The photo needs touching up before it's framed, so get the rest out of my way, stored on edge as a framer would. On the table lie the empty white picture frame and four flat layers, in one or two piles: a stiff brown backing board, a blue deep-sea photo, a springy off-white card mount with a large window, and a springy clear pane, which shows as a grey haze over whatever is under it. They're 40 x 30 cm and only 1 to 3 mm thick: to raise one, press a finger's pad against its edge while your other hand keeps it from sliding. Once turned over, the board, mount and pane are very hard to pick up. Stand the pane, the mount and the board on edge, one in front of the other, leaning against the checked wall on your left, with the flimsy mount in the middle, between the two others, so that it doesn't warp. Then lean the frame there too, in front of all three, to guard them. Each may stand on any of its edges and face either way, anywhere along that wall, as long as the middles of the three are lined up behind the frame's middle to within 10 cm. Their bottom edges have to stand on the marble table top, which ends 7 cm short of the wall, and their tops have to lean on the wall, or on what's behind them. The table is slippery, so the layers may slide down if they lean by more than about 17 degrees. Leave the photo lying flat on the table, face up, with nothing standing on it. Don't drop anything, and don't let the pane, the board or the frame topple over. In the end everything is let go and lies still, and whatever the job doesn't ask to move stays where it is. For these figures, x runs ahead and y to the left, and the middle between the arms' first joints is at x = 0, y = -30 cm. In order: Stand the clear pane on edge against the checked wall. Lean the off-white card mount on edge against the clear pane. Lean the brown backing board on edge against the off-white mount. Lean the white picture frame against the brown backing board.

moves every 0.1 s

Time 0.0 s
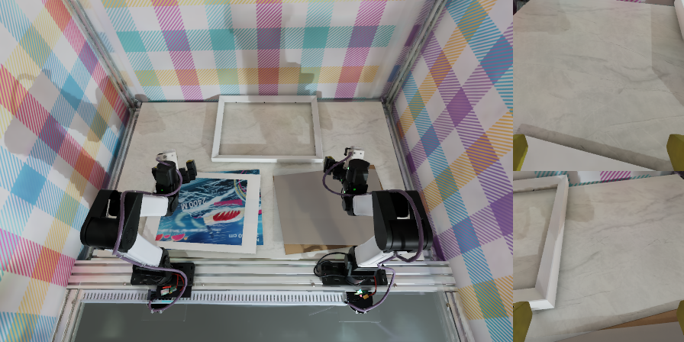C560 R572719387510544589599502488093 L419724392488544589598494516094

R503500496498501501490 L506498497
R505501493496502501490 L512497494499501499500
R510500485492504503484 L523493487498501499500
R515497480490506504489 L531487482498501498500
R514496482492506504494 L524486484
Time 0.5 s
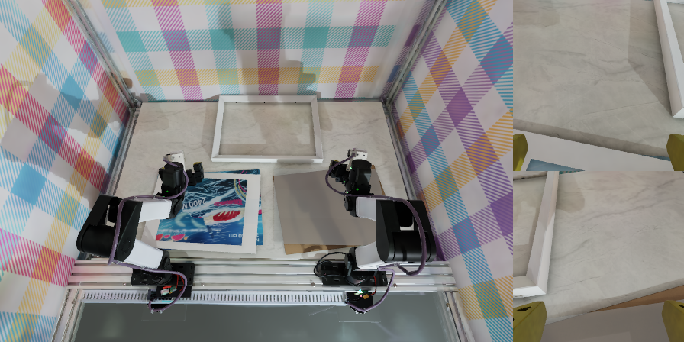C560 R575720383513551585599502484074 L428722389494546589599493510094

R513500481489507505489 L521489482498498498500
R513503479487507506489 L522493480496497499500
R513500480488507506494 L523492480497497499500
R514494481489507506489 L526489481498497498492
R513494481489507506489 L526487482498496498492
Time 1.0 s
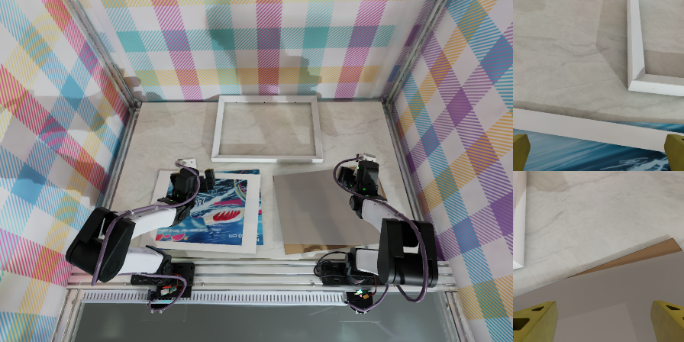C560 R580721375517563576597503476059 L439721381498550587599492507090

R512495481489507506494 L526485484499496498500
R512496480489507506490 L528484485500496497490
R512496479488506507490 L528487484500495497490
R512495479488506507494 L529489483499495497494
R511493479489506507489 L530491483499495498490
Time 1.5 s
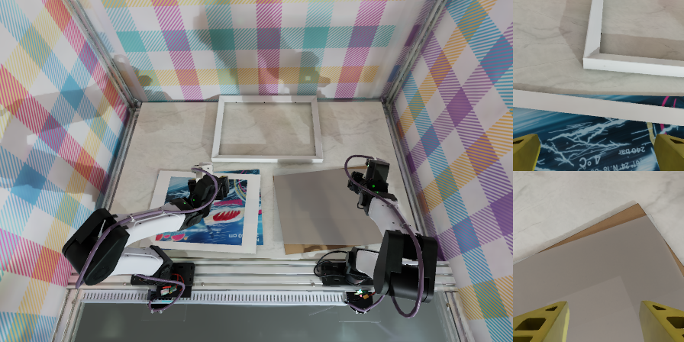C560 R586721367520576562594503466042 L457718372504553585599488502074

R510494479489506506489 L529494483499495498490
R510494478489506506494 L530499482498496499495
R506494485492504505500 L516499489499495500500
R506493485493504505490 L517497490500494500490
R506492484492504505490 L521496488500495499490
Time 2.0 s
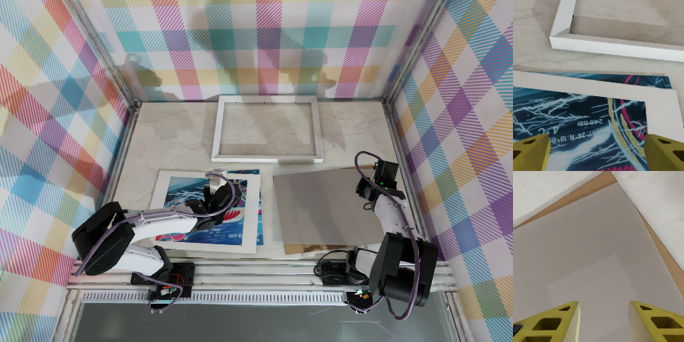C560 R590722359520585549591503458027 L469720365507556582599486501060

R510491481491505505494 L532497484499497499494
R507490487494503504500 L521496489500497499500
R506492485493503504489 L519497489500496500490
R506494483491503504489 L521498487500496500490
R509493480489504504494 L531498483500497500495
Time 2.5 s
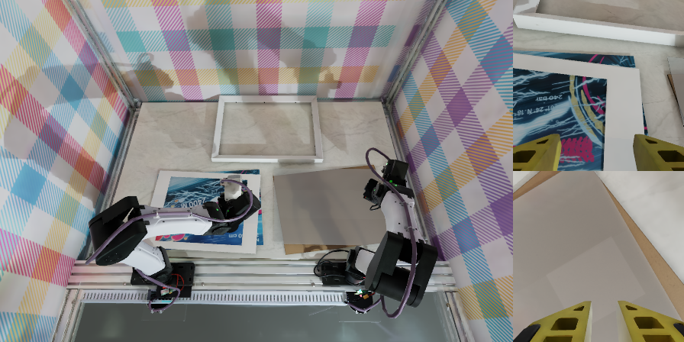C560 R594721354520590540587502451014 L481721359510559580599483500048

R506494486492502503500 L521497489501497500500
R506497483491502504494 L519497489501496501491
R507499480489502505494 L521498488500497501491
R510498478488503505500 L531498484500498501495
R510498478488503505493 L533500481500499500494
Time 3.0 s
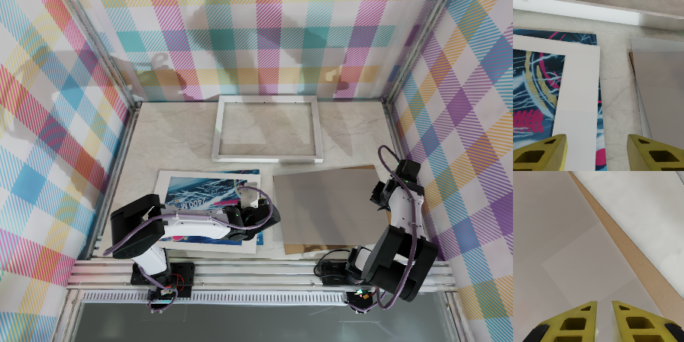C560 R599720348519594528583499445006 L495722352515561578598480498040

R508499478487503506493 L531502482500498501494
R506500479488503505500 L524503485500498502500
R504504482490502505500 L519506489501497502500
R503507484492501504500 L512508492502497502500
R503508487492501503500 L509509495502497502500
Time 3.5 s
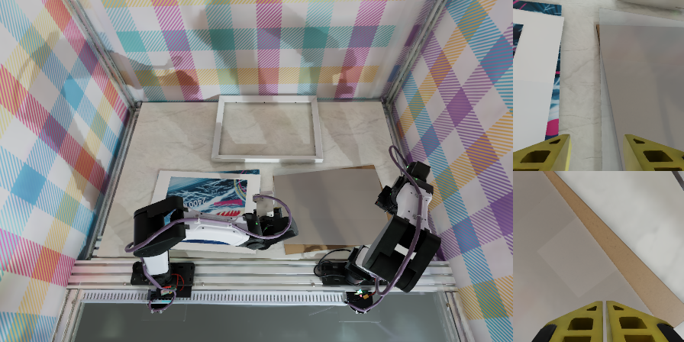C560 R602722342516597516580497440000 L507725345518563575597477496035

R500510490494500502500 L504509498503498503500
R499510493496499502500 L502506501503498502500
R498510494497499501500 L501505502504498501500
R498512494497499501500 L502505502504498501500
R499511495 L502505502504498500500
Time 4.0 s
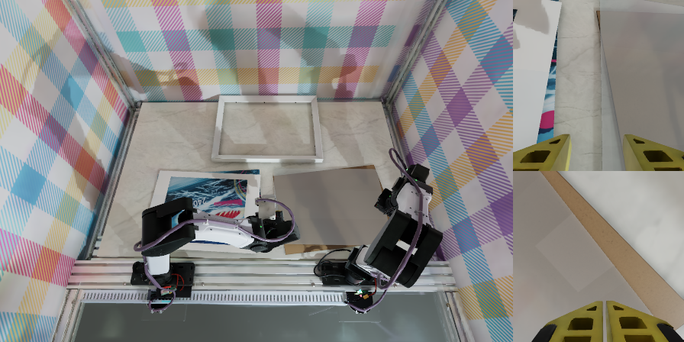C560 R602726340513598512580497440000 L508730344516564575598479497035

R500510497 L500506502504498501500
R500510498 L500506502504498501500
R500509497 L499506502504498501500
R499507497 L498504502504498501500
R500504497 L497502502504498501500
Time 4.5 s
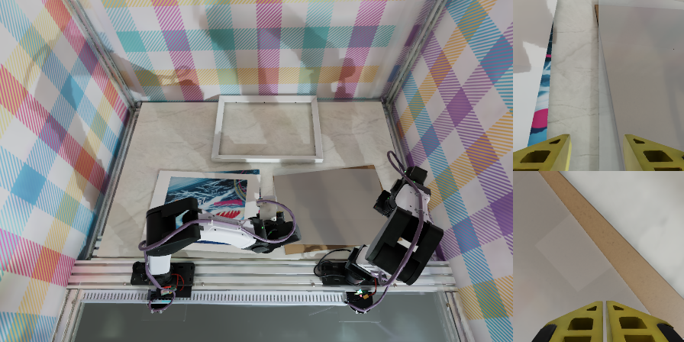C560 R602728340513598512580497440000 L510732344517564575597477497035

R500503497 L496501501504498502500
R499503496 L495501501504498502500
R499503496 L495501501504498502500
R499502496 L495501502503499502500
R499502497 L497501502502499502500
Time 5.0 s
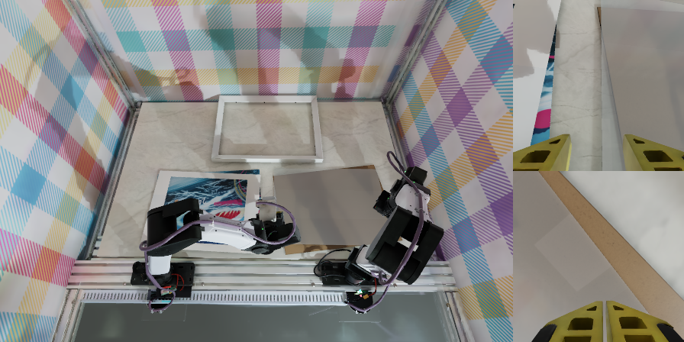C560 R602729340513598512580496440000 L509732344516562577598478498035

R499501497
R499501497
R499500498
hold
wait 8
R500501500 L501500500
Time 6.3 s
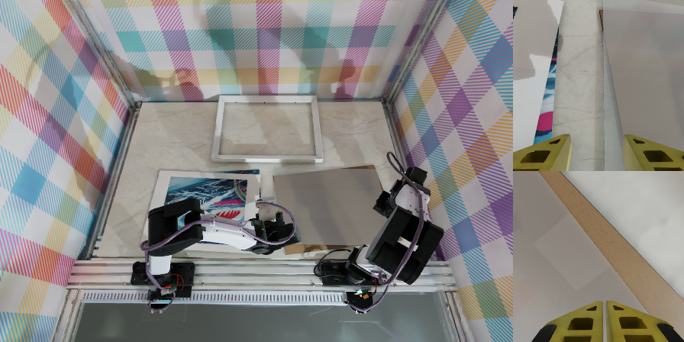C560 R602729340513598512580496441000 L508732345515562577598479498034

R500502500 L500502500
R500504500 L500505499
R500507500 L500508499
R500510500 L500511499
R501511501 L501512499
R502511503 L502513500
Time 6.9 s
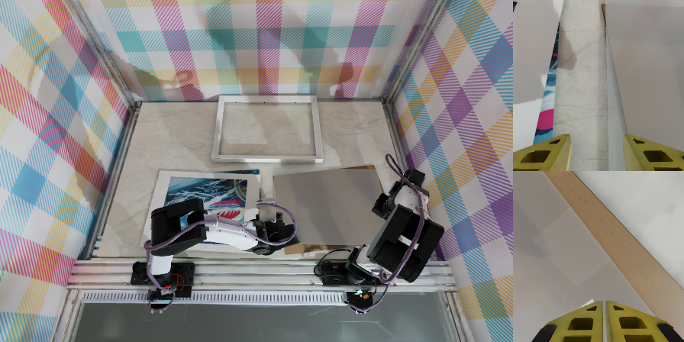C560 R601732338512599509580496441000 L508735345513562577598481498034

R503510505 L503513500
R503510505 L503513500
R503510505 L502513499
R501510502501500500500 L501511499
R499510499500500501500 L501511499
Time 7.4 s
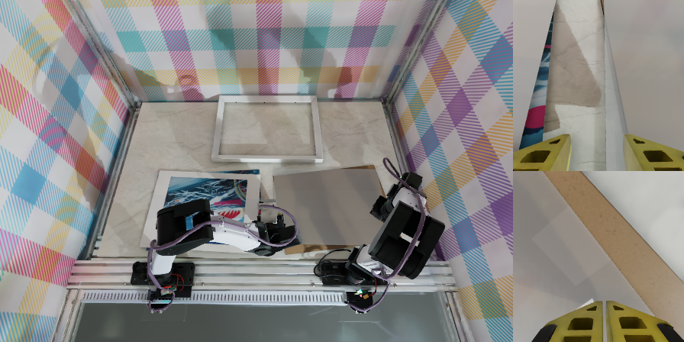C560 R601735338511599509580496441000 L509738345514562577598480498034

R496510494497500502500 L502508499
R492512488495500504500 L504507499
R488514485493500505500 L508505499
R485515482492500506500 L513503499
R485515483492500506500 L516503499
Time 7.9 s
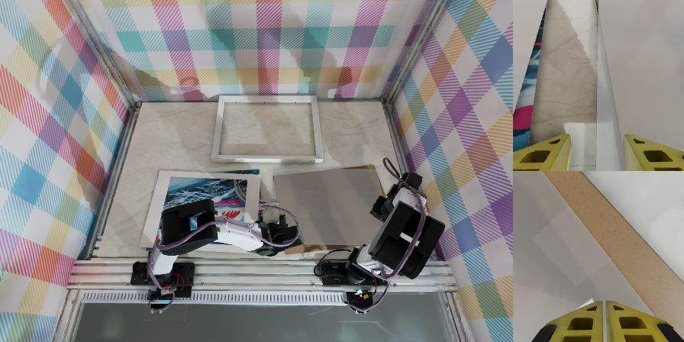C560 R601735338511599509580496441000 L512739345514562578598480498034

R485515482492500506500 L514503497
R484515482492501506500 L509503497
R484515482492501506500 L506503497
R483515482492501506500 L505504497
R483515482492501506500 L506504497
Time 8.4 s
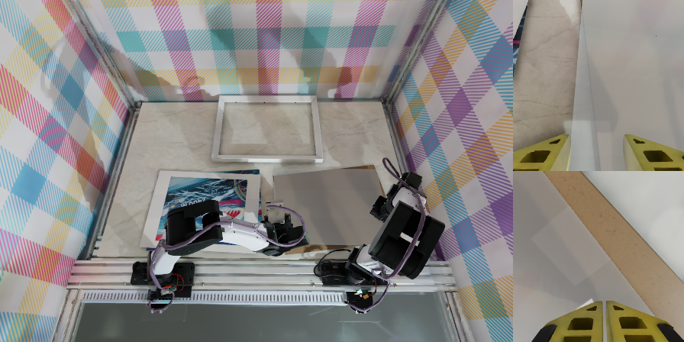C560 R601735338512599508580495441000 L515739345514561578598480498034

R483515482492501506500 L507503497
R483515482493501506500 L509502497
R483515482493501506500 L509502497
R483515482493501507500 L509502497499501497500
R483515482493500507500 L509502496499501496500
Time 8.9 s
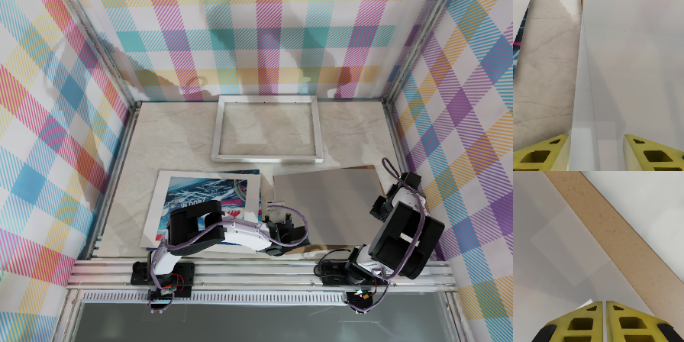C560 R601735338513599508580495441000 L515739345512562578598482499034

R483515482493500507500 L508502496499501496500
R483515482492500507500 L509502496499501496500
R483515482492500507500 L509502496499501496500
R483515482493501507500 L508502496499501497500
R483515482493500507500 L508502497499501497500
R483515482493500507500 L508502497499501497500
R483515482492500507500 L508501497498501496500
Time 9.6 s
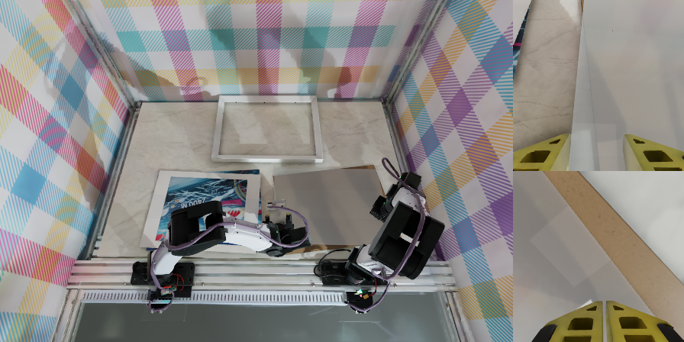C560 R601735338513599508580494441000 L516739345512561579598483499034

R482515481492500507500 L508500497498501496500
R481516480492500507500 L508499497498501496500
R480517479491500508500 L509495496498501495500
R479518477490500509500 L510491496498501495500
R478518476490501509500 L511485496498501493500
R477518475490500509500 L511479497499501492500
R477518475490500510500 L512470498500501489500
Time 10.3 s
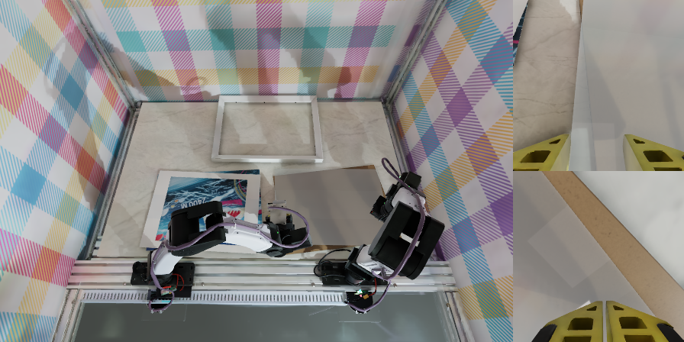C560 R602735338514599508580493440000 L516739345512561578598482499034

R477518475490500510500 L514460498500501487500
R477518476490500510500 L516449498501501483500
R476518476490500510500 L518438499502500480500
R475518476490500511500 L519432500503500477500
R473519475490500512500 L520430500504500475500
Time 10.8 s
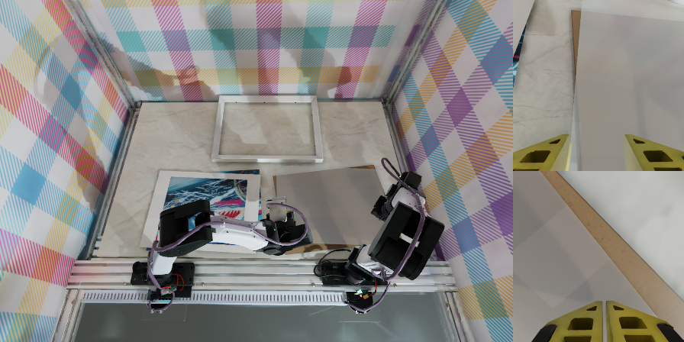C560 R603735338517598508580491440000 L518729344518559578596472499034

R474519477491500512500 L521430500504500475500
R474518478491500513500 L522431500504499474500
R478516481493500513500 L524431501504499474500
R482514485494500512500 L526429501504499473500
R485512488496499511500 L528427501503499472500
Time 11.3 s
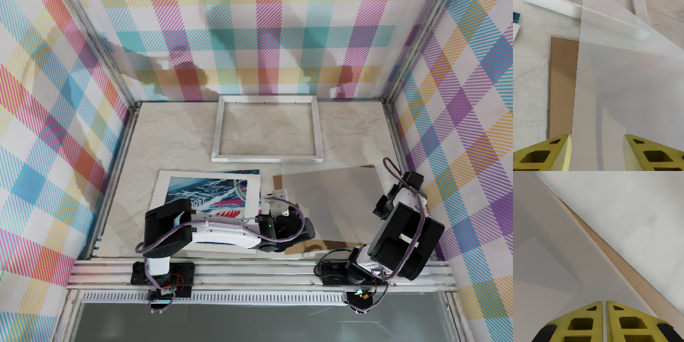C560 R605734338520598508578490439000 L523714344527554580590457499034

R488510492497498511500 L528427500503499471500
R490510495498498510500 L528429500503499472500
R491509497498497510500 L527432500503500473500
R492510498499497510500 L524436501502500475500
R492510498499497509500 L520441501502499478500
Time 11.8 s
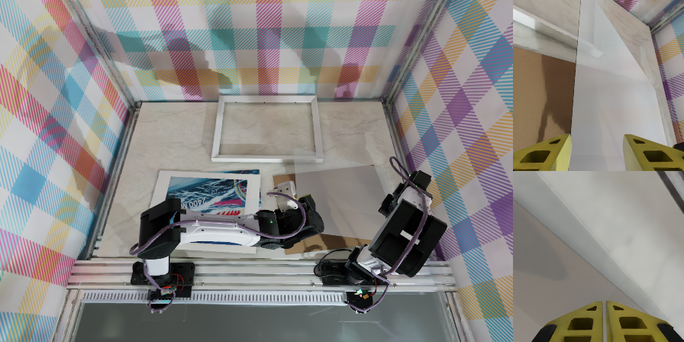C560 R610733339521597510578489438000 L533697344537544582578438499034

R490510499499496509500 L516448501501499481500
R490510500500496509500 L513453500501500483500
R490511500500497509500 L510461500501500486500
R489511499500497509500 L509466500501500488500
R489510500500497509500 L508468500501500488500
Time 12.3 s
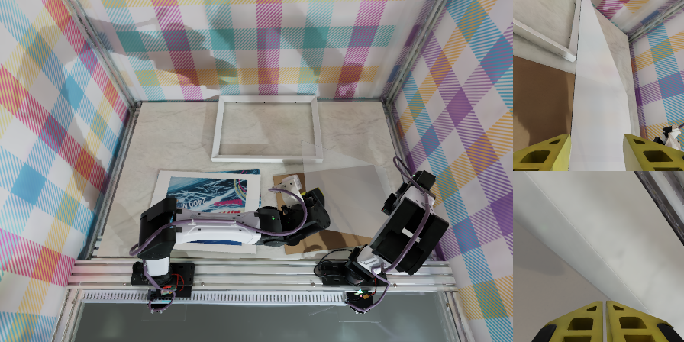C560 R612733340522597511578489438000 L538687344542539582570428499034

R488510500500497509500 L507471501501500490500
R487510500500497509500 L504478501501500492500
R487509500500497509500 L504479502501500493500
R488509500500497509500 L503481502501500493500
R489509501500497509500 L504480502501500493500
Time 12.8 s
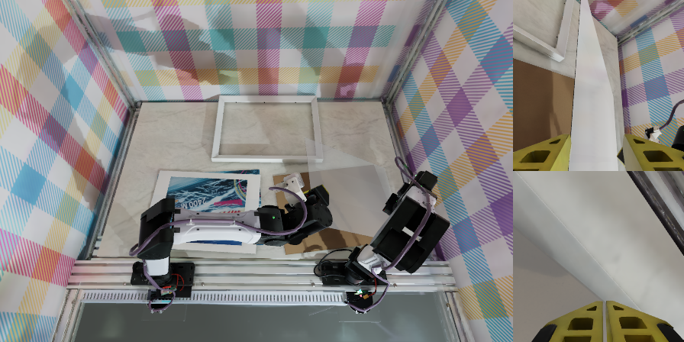C560 R613733340522597511578490439000 L540682344544536582565424499034

R488509501500498508500 L502483502501500494500
R487508501500498508500 L501485502501500496500
R486508500500498508500 L499488503501500497500
R487508500500498508500 L499489503
R487508500500498508500 L498490503
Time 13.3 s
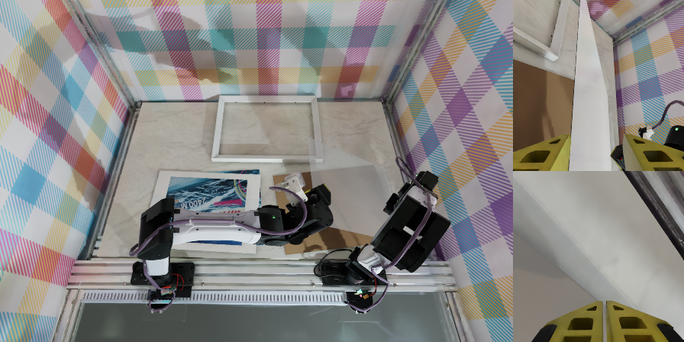C560 R614733340521597511578490439000 L541681344545535582563422498034

R486508500500498508500 L498490503
R486508500500498508500 L498491503
R487508500500498508500 L498491503
R487508499500498508500 L498492503
R487508499500498508500 L498492503
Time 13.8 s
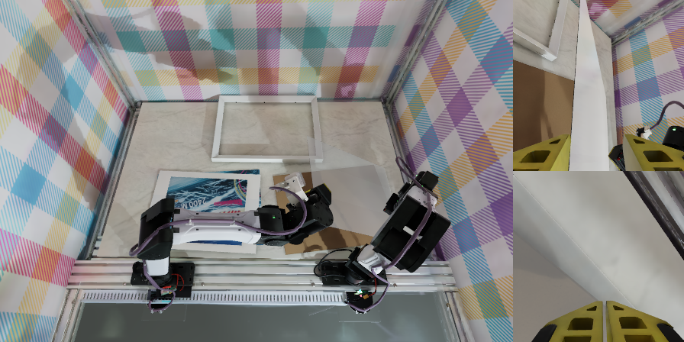C560 R614733340521597511578490439000 L542680344546534582562421498034

R486508500500498508500 L498493502
R486508500500498508500 L498493501
R486508500500498508500 L498493501
R487508499500498508500 L498494501
R486508499500498508500 L498495501
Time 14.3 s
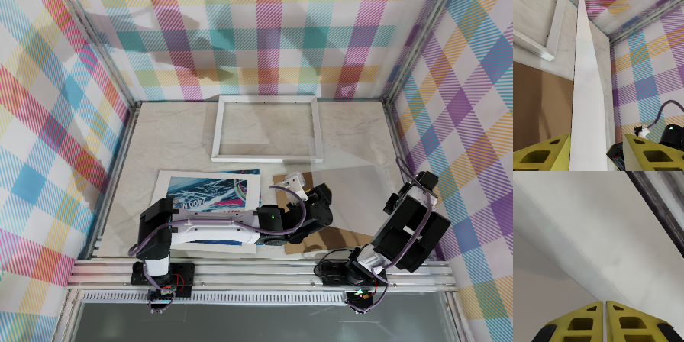C560 R613733340521597512578491439000 L542679344547534582561421497034

R487508499500498508500 L498497501
R488507498499498507500 L498499501
R488507498499498507500
R488507498499498507500 L499501501
R488507498499498506500 L499501501
R488507498499498506500 L499501501
R489507497499498506500 L499501501
R489507497499499506500
R489507497499499506500 L499501501
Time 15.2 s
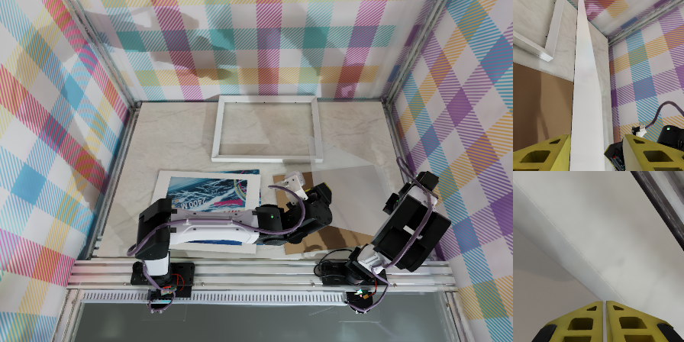C560 R613733340519597513579492439000 L542678344547533582561421497034

R489507497498499506500
R490507497498499506500
R490507497498499506500 L499502501
R489506497499499506500 L500502501
R489506496499499506500 L502503501
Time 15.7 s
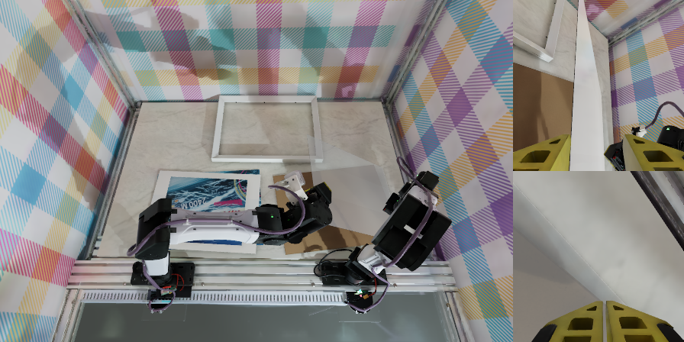C560 R613733341519597512579492439000 L541678344547533582561421497034

R489506496499499505500 L503504501
R489506496499498505500 L505505500
R489506496498498505500 L506508500
R490506496498499505500 L506510500
R490506496498499505500 L507513500
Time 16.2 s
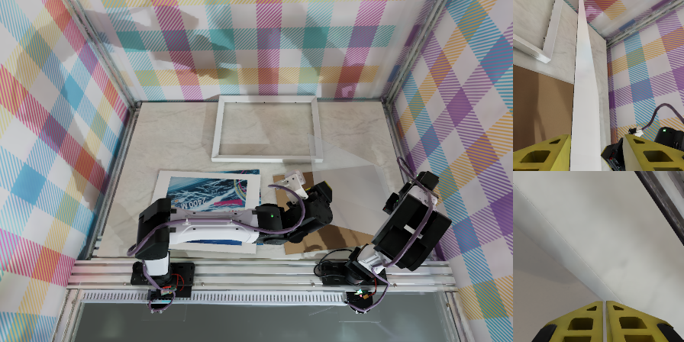C560 R613733341518597513579493439000 L542677344547532582560420497034

R491506495498499504500 L508513500
R491506495498499504500 L509514500
R491506495498499504500 L508514500
R491506495498499504500 L508516499
R492506495498499504500 L508517499
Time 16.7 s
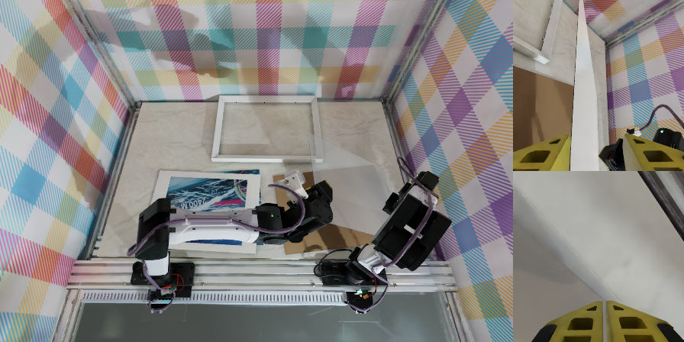C560 R612733341518598514579494439000 L542676344547532583560420497034

R492506494497499504500 L508517499
R492506494497499504500 L507515499
R492505494497499503500 L505511499
R492505495497499503500 L503504498
R492505494497499503500 L502501498
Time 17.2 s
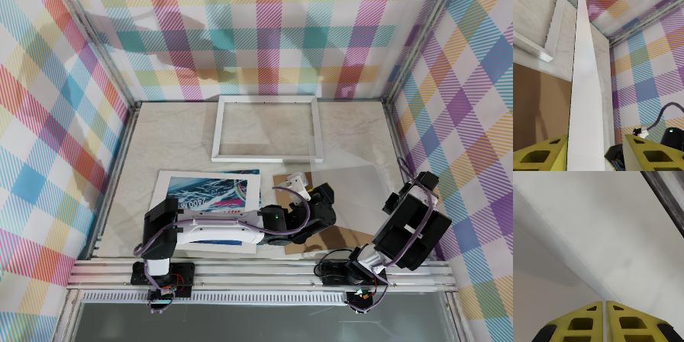C560 R612734341517598514579495439000 L543680344546533583561421498034

R493505494497499503500 L501501498
R493505494497499503500
R493505494497499503500 L502502499
R493505495498500503500 L503503499
R493505495498500503500 L504503499
R493505495498500503500 L504503499
R496504496498500502500 L503502499499500500484
R498503497 L502501500499500499484
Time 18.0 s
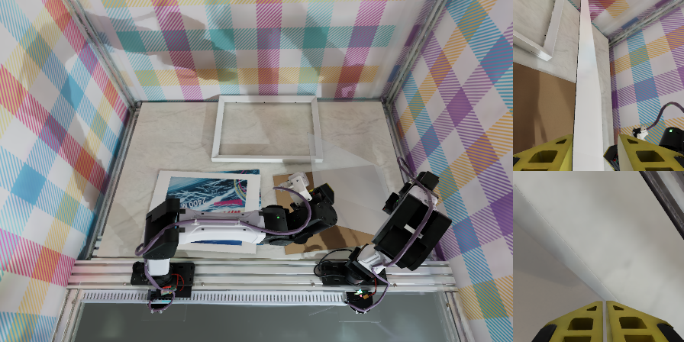C560 R612734341517598514579495439000 L544680345546533583561421498027

R501501498499500501500 L501503500499500500479
R503500499 L501504500499500501487
R505498499 L501504499500500501489
R507496499 L500503499
R508491499 L500503500
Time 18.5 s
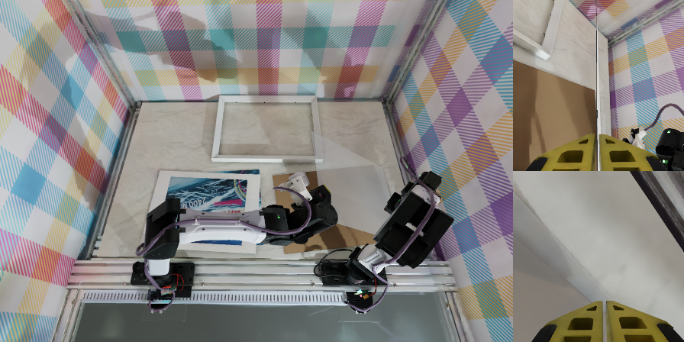C560 R614734341516598513579496439000 L545680345546533583560420499002

R509487500 L499503500
R512478500 L499502500
R514470502500499498500 L498501500
R518463504502499497500 L498498501
R521458507503500496500 L497495502500500501499
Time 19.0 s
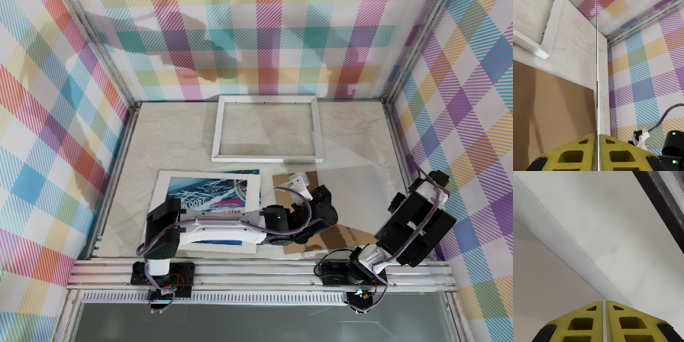C560 R614729338509599508580498440000 L545680345546532583559419498002

R520460507504500495500 L495491502
R518464506504500494500 L494487502
R515471506504500494500 L490482503500500500499
R515475507504500493500 L487476504
R516477509505500492500 L480470505
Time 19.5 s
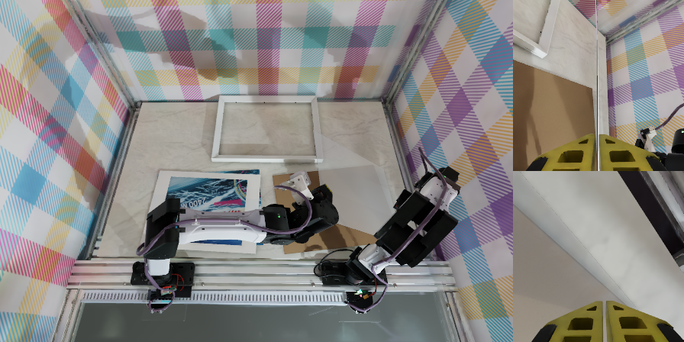C560 R615724337506600506580499440000 L546679344547533582559420498002

R518478510506500491500 L473462506
R518479511506500491500 L462454506501499501499
R519479512507500490500 L455448506501499502499
R519479512507501490500 L462455505
R518481511506501491500 L461458504501499501499
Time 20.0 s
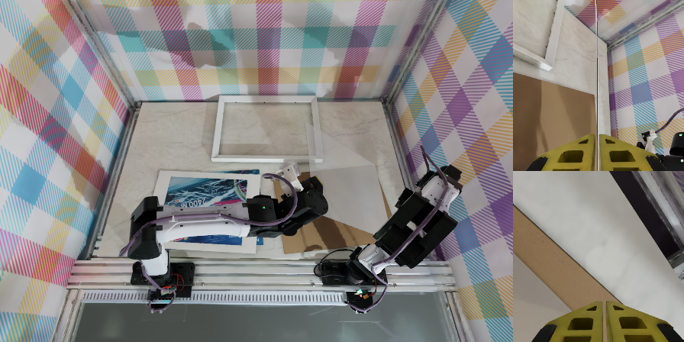C560 R616721338508599508581499441000 L537669346546534582563422497002

R514486508504501493500 L459460503500499503499
R509494504502500495500 L457462502500499504499
R505499501500500497500 L452456503500498504499
R504500500 L448454503501498504499
R503501500 L445455503501498505499
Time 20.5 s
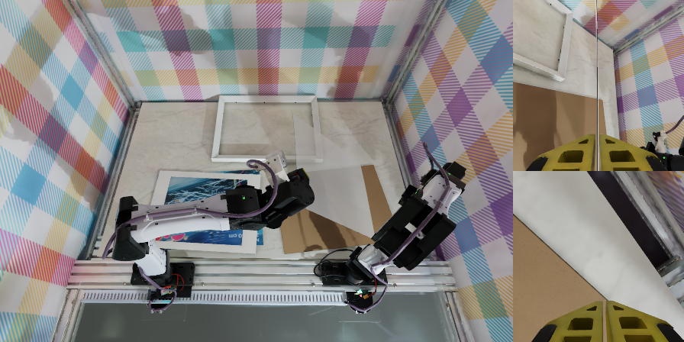C560 R618719340512599511580497441000 L526660346544538581569427497002

R502501500 L455466502501498504499
L454469502500498505499
L452470502500499507499
L446467502500499509499
R499501499 L451468502501498506499
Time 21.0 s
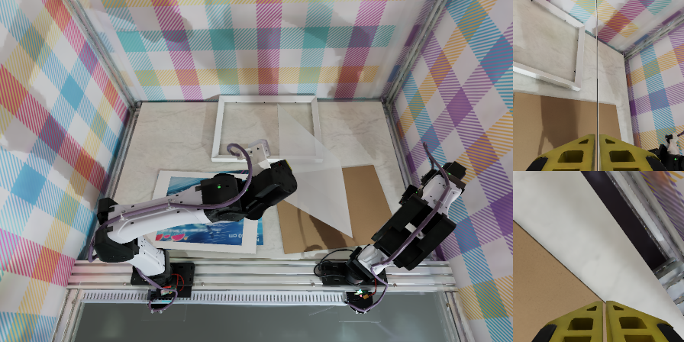C560 R619718340513598511580496441000 L514652348540542581575434497002

R498501499 L449468501501498506499
R498501499 L447471501501498507499
R498501499 L442471503500498509499
R498501499 L449475501501499507499
R498501499 L447475501501499507499
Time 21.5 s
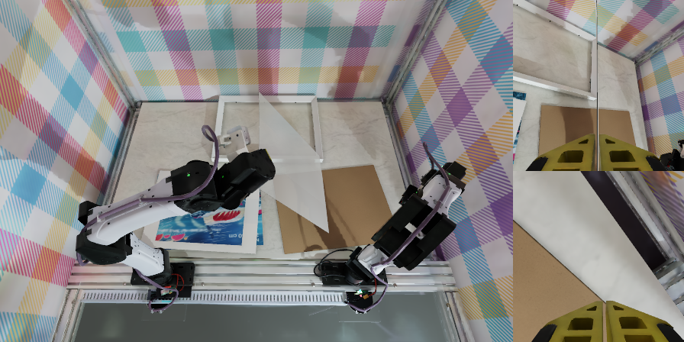C560 R619718340513598511580496441000 L502644349536545582580441497002

R499501499 L445477501500499508499
R499501499 L441475503500499509499
R499501499 L449478502501499507499
R499501499 L448481500501500507499
R499501499 L446482501500500508499
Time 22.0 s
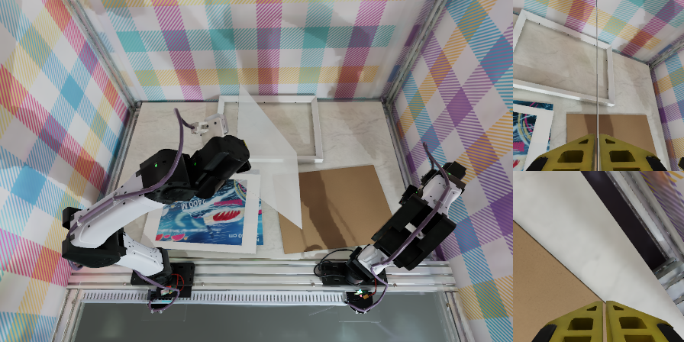C560 R619718340513598511580496441000 L489639352531548582586449497002

L441481504500500509499
L450483501501500506499
L450484499501500507499
L450486499500501507499
L445485503500500508499
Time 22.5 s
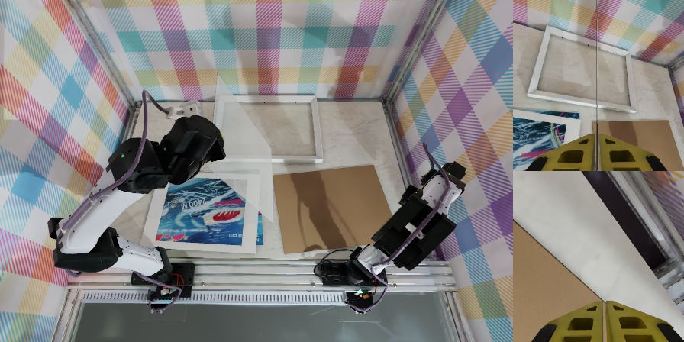C560 R619719340513599511580496441000 L472634357524552582591459499002

L454488499500501506499
L455488497501502506499
L454489498501503506499
L447488501501502507499
L459489497501503505499
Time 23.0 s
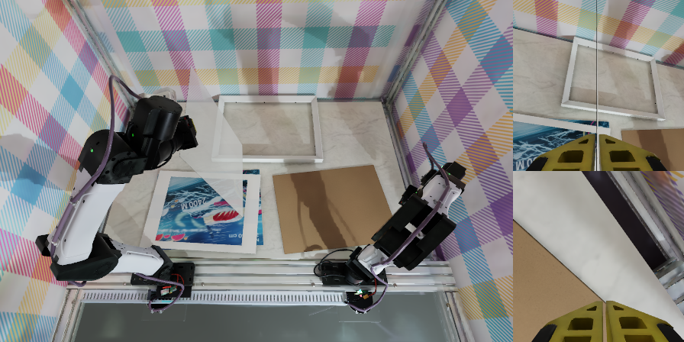C560 R619719340513599511580496441000 L457633363517555582594467502002

L462489494502505504499
L462491494501506504499
L454491497502504505499
L468491494502505504499
L472491492503507504499
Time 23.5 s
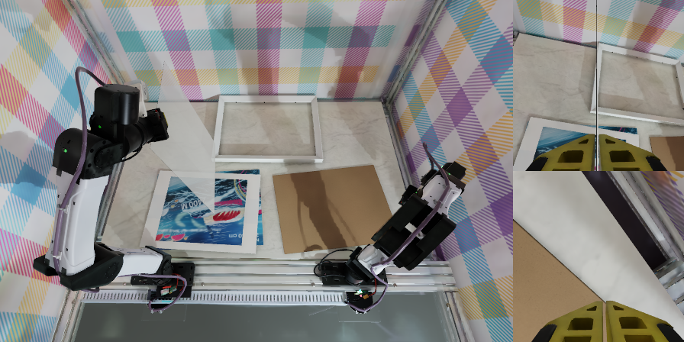C560 R619719340513599511580496441000 L438632367510557582597475506002

L471492493503507503499
L461491495503505503499
L474490493504506503499
L479491493504508503499
L478492495505509503499
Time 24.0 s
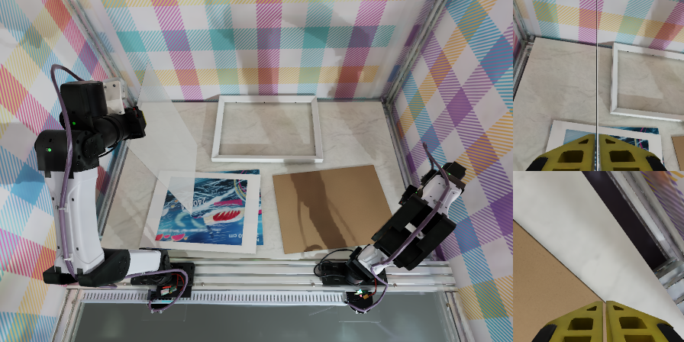C560 R619719340513599511580496441000 L423633369508559580598481505002

L467493497505507503499
L478493497504507503499
L483496500504509502499
L480497503504509502499
L469497502504506503499
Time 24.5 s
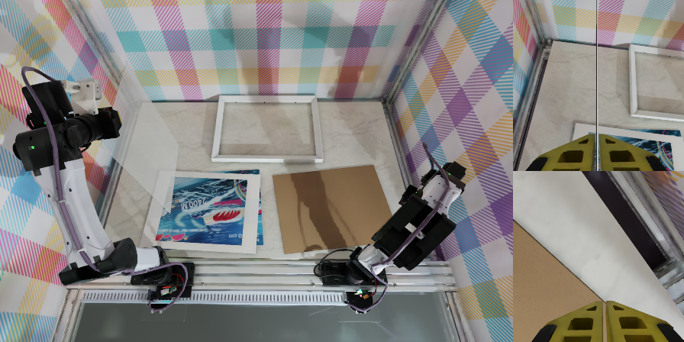C560 R619719340513599511580496441000 L406634371505560580599485505002

L480495501504506503499
L483495502505508502499
L480494500506508502499
L470494500506506503499
L481493501506506503499
